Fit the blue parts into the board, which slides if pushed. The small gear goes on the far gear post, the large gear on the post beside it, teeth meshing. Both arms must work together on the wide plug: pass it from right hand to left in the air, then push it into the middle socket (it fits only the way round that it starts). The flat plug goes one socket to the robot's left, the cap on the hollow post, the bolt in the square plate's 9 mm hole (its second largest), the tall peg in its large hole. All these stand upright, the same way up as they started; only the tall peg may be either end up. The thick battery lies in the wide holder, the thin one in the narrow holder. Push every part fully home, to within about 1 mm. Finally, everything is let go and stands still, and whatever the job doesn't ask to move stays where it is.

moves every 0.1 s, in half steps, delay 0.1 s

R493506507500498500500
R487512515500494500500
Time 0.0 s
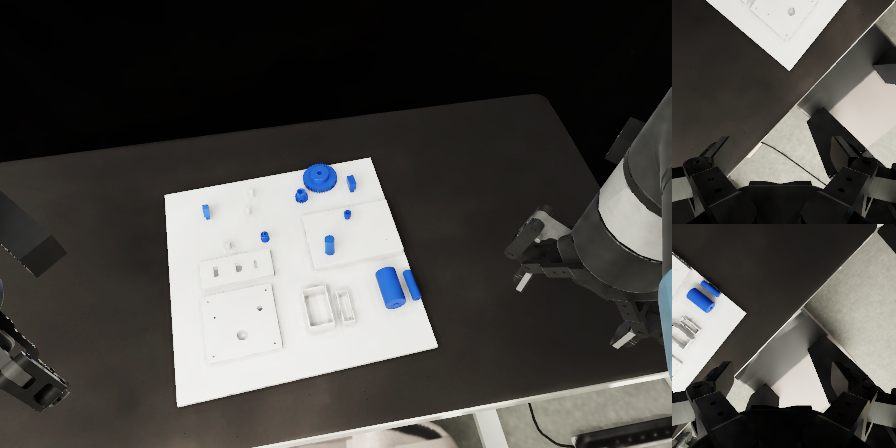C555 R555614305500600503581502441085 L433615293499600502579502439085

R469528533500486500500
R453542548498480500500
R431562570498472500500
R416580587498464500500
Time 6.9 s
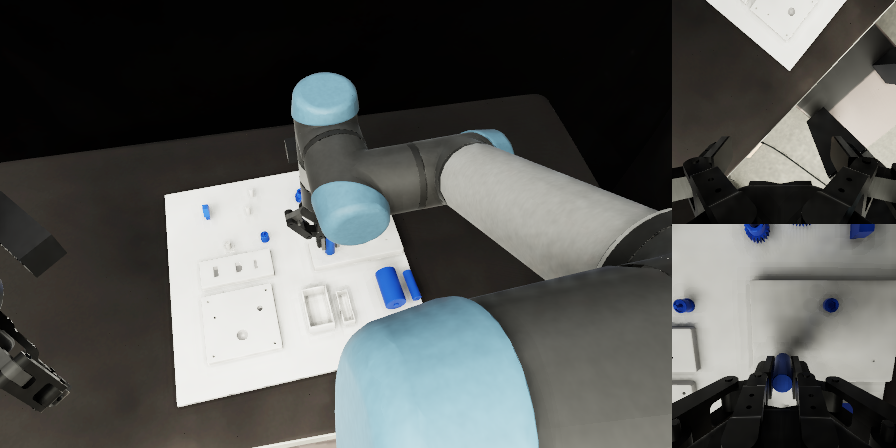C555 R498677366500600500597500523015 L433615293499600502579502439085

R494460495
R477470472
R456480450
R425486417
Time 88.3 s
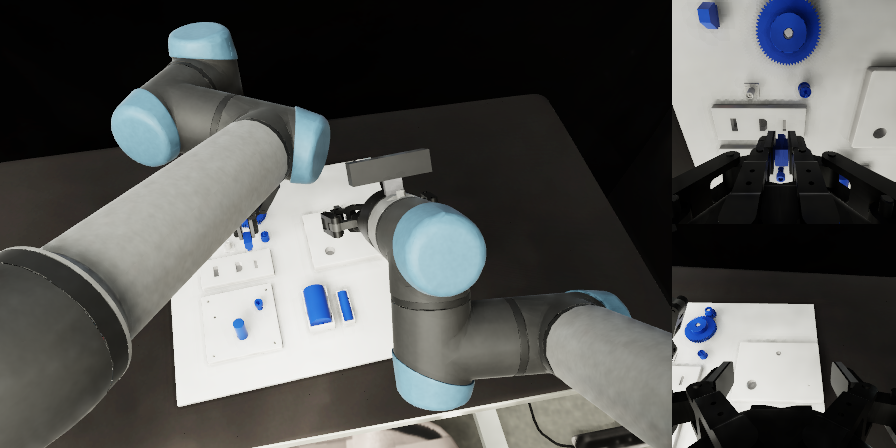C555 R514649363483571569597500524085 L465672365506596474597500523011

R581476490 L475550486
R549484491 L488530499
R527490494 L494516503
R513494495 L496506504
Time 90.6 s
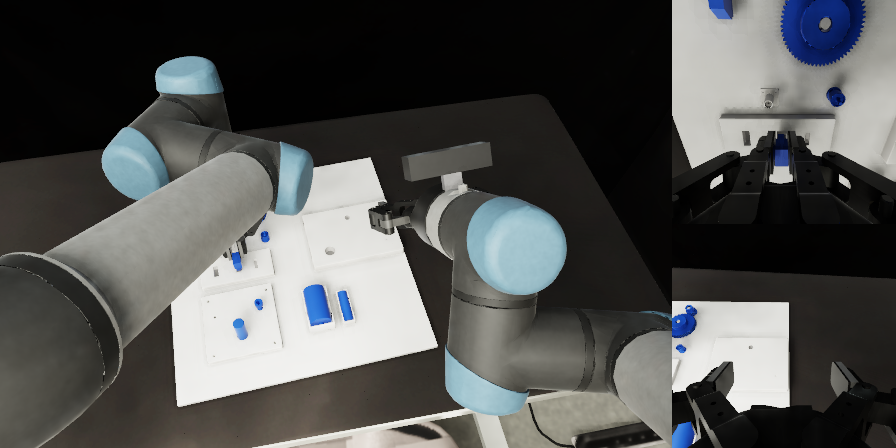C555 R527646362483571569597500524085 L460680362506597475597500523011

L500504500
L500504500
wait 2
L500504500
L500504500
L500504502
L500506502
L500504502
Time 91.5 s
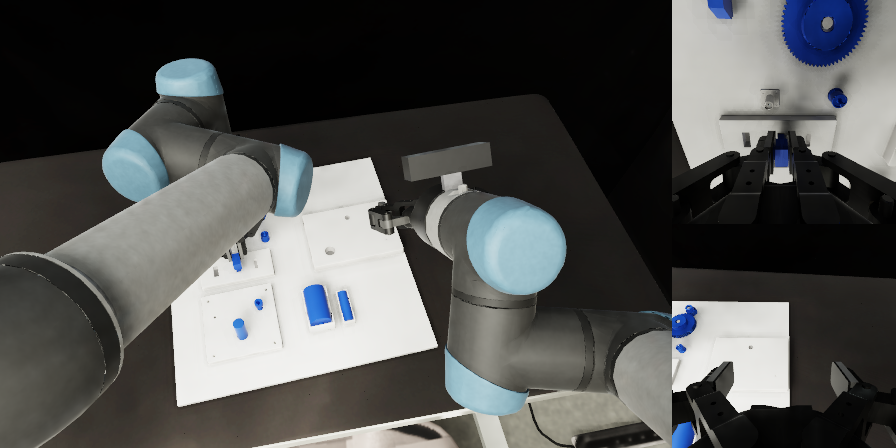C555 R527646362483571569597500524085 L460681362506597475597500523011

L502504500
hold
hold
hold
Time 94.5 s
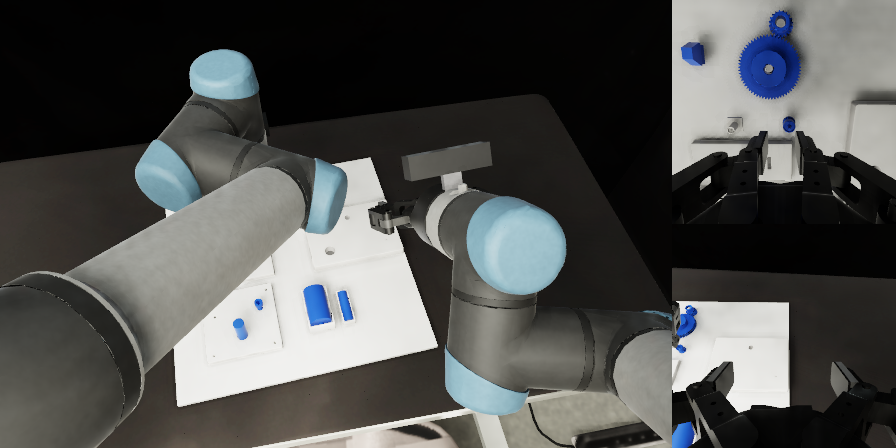C555 R527646362483571569597500524085 L469677373500600497597500523025

L507500507
L504500502
L502498500
hold
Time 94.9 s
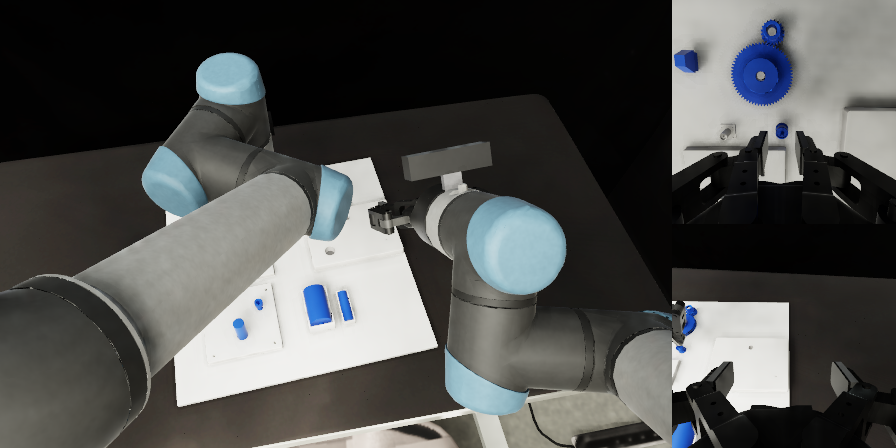C555 R527646362483571569597500524085 L470677374500600500597500523025

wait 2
L498502500
L498506498
L498518496
L499528494
L499538494
L498544496
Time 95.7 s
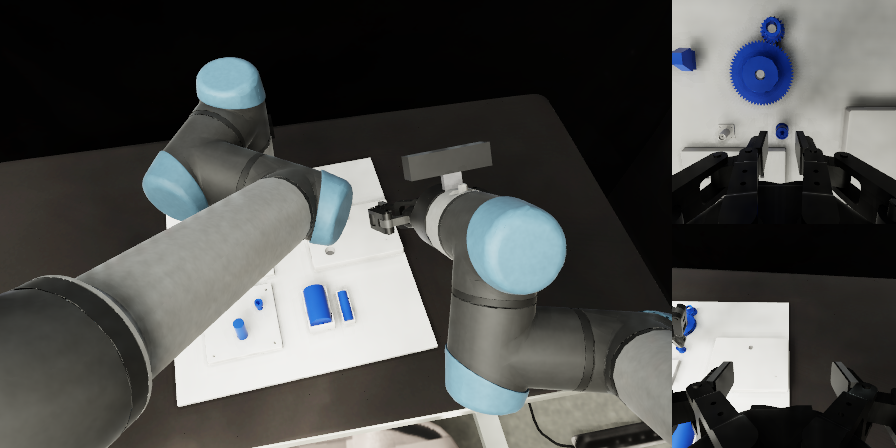C555 R527646362483571569597500524085 L470679374500600500597500523025

L500542498
L500538502
L500528504
L499518506
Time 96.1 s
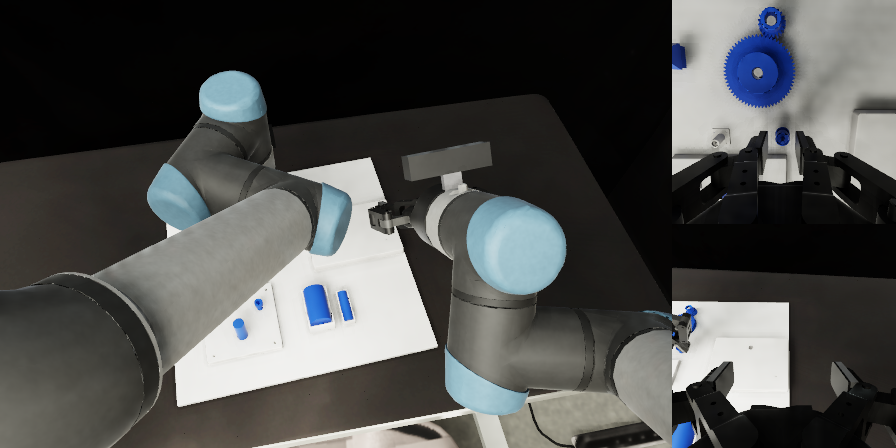C555 R527646362483571569597500524085 L470683373500600500597500523025

L500512504
L500506504
L500504504
hold
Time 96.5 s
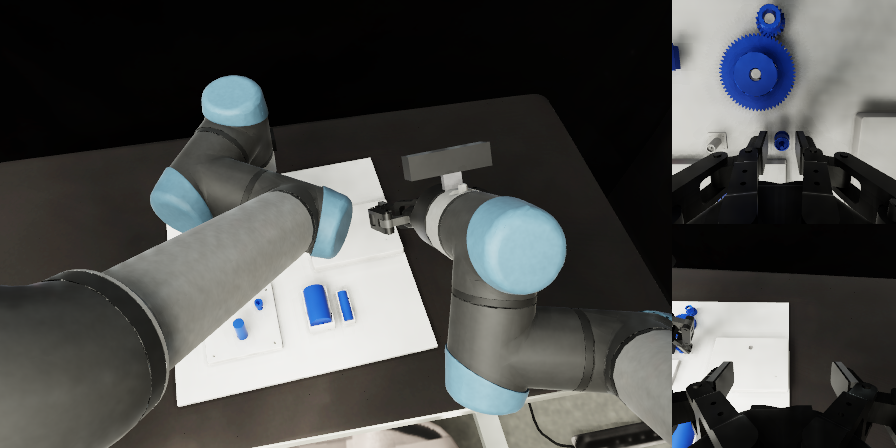C555 R527646362483571569597500524085 L471685374500600500597500523025

hold
hold
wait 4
L500498498500500500475
L500498498500500500475
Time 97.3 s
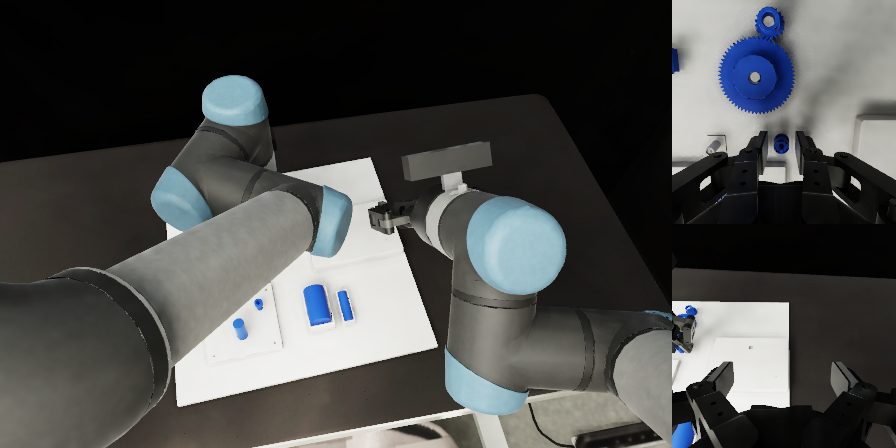C555 R527646362483571569597500524085 L471685374500600500597500523025

L500498498500500500475
hold
L500500498500500500487
L500500498500500500487
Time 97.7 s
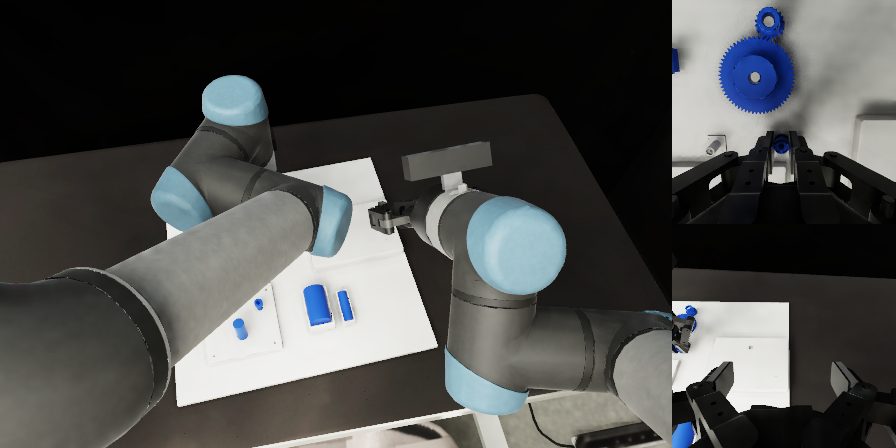C555 R527646362483571569597500524085 L470685374500600500597500523013

L502486502500500500487
L501472506
L496454504
L490438503
L465444493
L439456482
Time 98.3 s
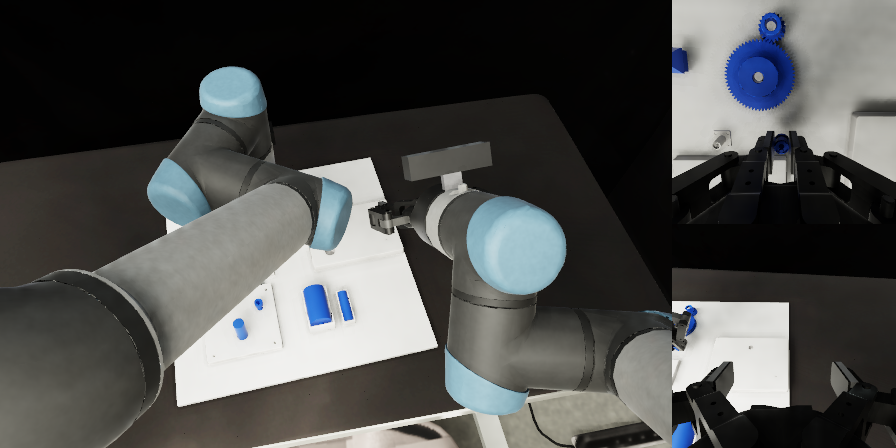C555 R527646362483571569597500524085 L470681374500600500597500523013

L420474474
L408490469
L422504473
L440514478
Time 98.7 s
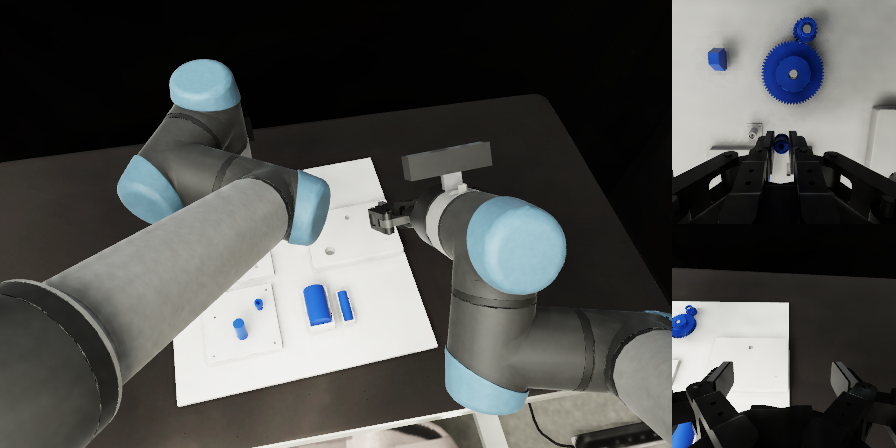C555 R527646362483571569597500524085 L462678371500600500597500523013

L461514488
L478510496
L490504501
L496502504
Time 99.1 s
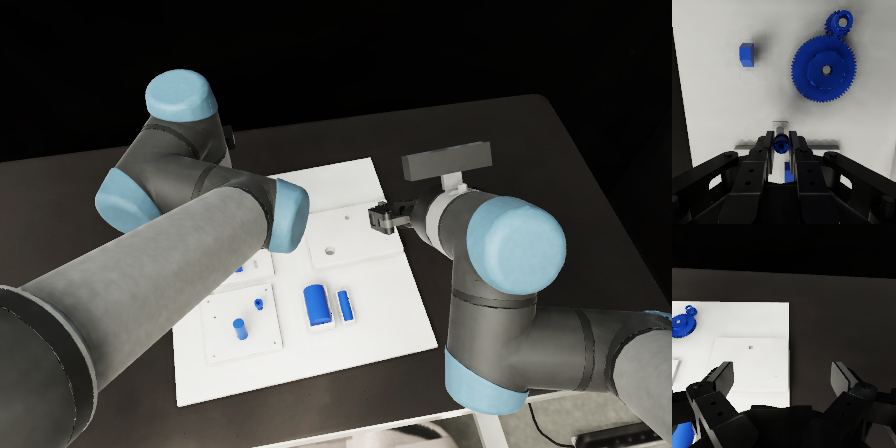C555 R527646362483571569597500524085 L456679369500600500597500523013

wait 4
L498504502
L498504500
L500506500
L500506500
L500506498
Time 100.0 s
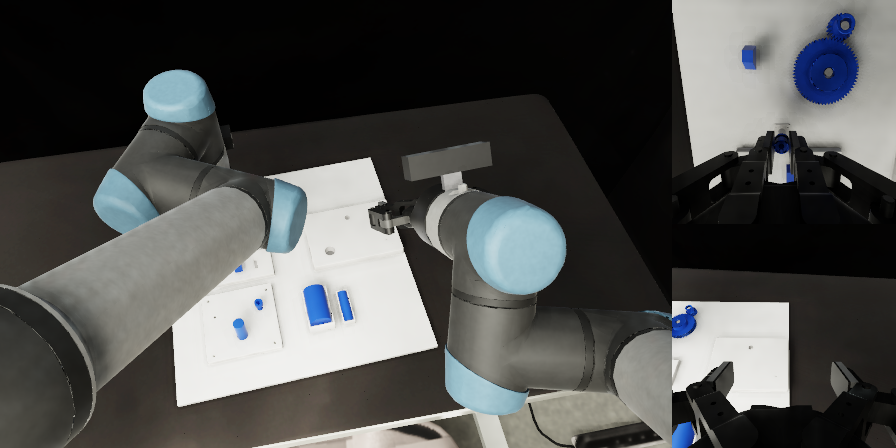C555 R527646362483571569597500524085 L456679370500600500597500523013

L500508498
L500508498
L500508498
L500506498
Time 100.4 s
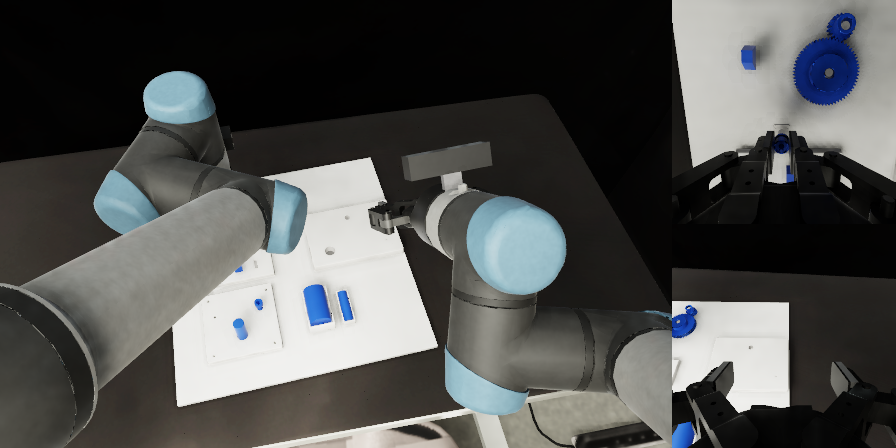C555 R527646362483571569597500524085 L456680370500600500597500523013

L500504498
L500502498
L500502500
hold
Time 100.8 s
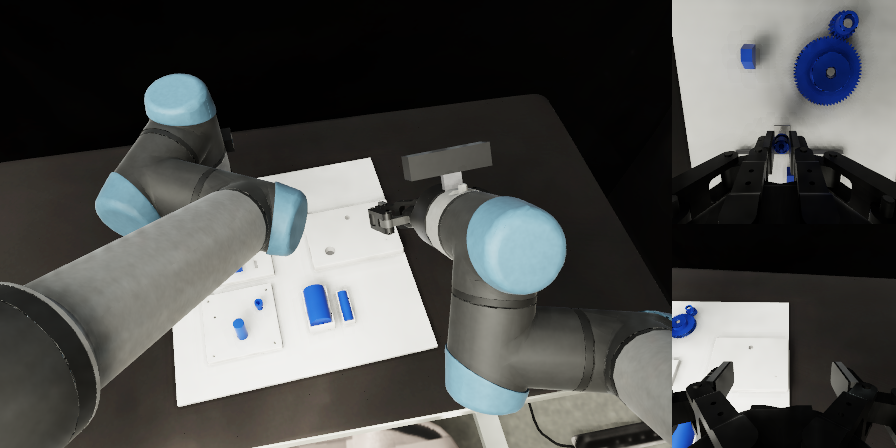C555 R527646362483571569597500524085 L456681370500600500597500523013

hold
L500502500
hold
L500502502
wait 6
L500502500
L500508498
L500508498
L500508500
L500506500
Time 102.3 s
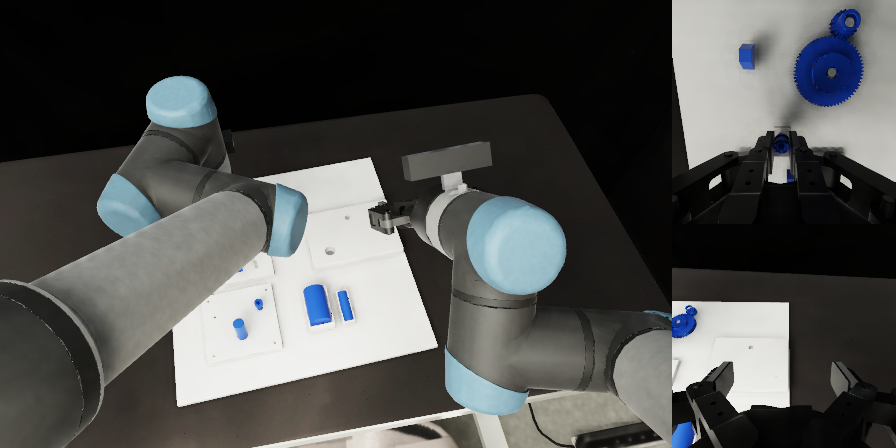C555 R527646362483571569597500524085 L456682370500600500597500523013

hold
L500502500500500500514
L500500500500500500511
L500500500500500500511
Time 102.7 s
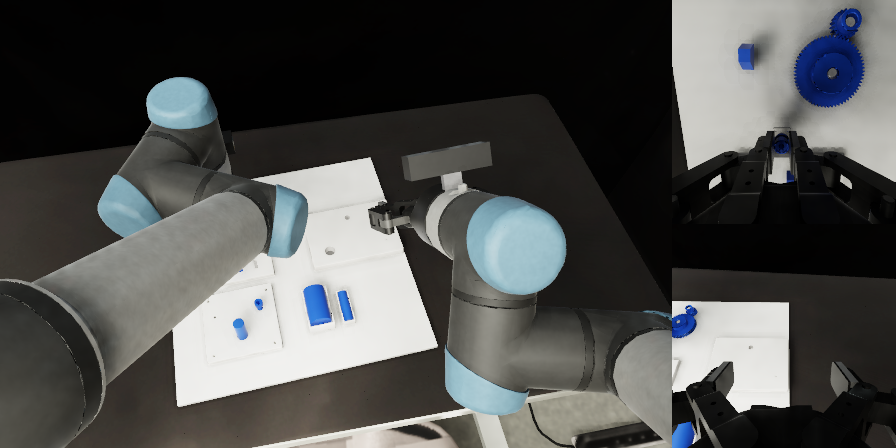C555 R527646362483571569597500524085 L456682370500600500597500523013

L500500500500500500511
L500484504500500500506
L501468506
L497450514
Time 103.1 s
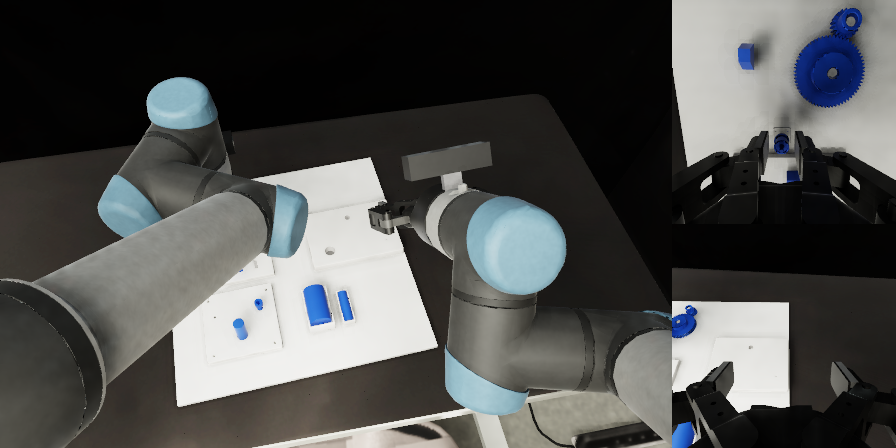C555 R527646362483571569597500524085 L456682370500600500597500523024

L492432519
L474438542
L456450560
L442468579
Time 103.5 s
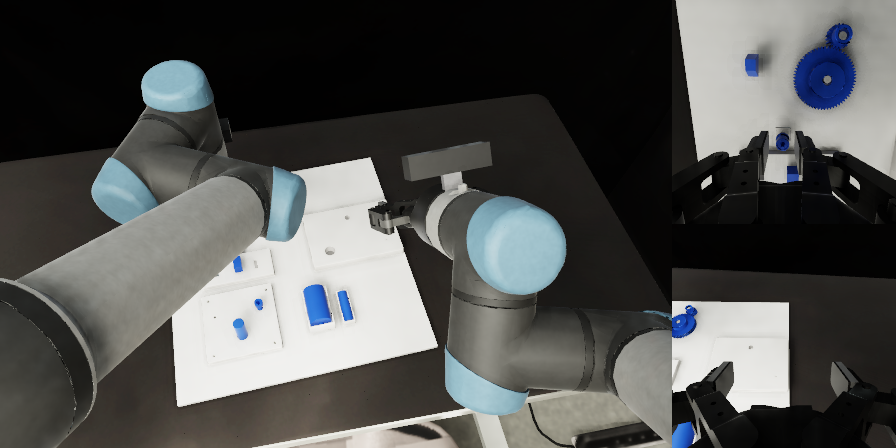C555 R527646362483571569597500524085 L454677372500600499597500523024

L433484592
L442502583
L453512568
L468514545
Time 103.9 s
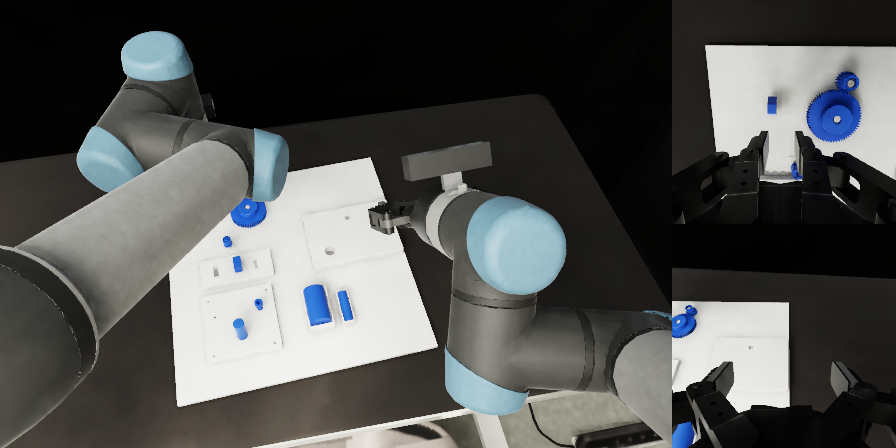C555 R527646362483571569597500524085 L448675382500600500597500523024

L481510526
L489504513
L495500506
L498498504
